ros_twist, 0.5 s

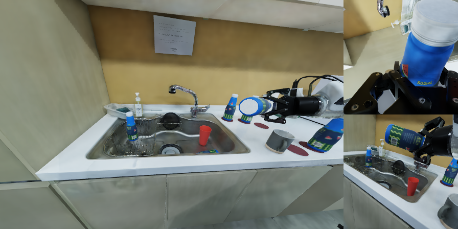R 472 -36 247, 47 86 -18, -32 -2 -95, 64. Camera 122 382 379, 89 -13 -43, -12 -99 5

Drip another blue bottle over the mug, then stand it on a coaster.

twist: {linear: {x: -0.037, y: -0.118, z: -0.021}, angular: {x: 0.47, y: 0.07, z: -0.28}}
gripper: {position: 0.024}
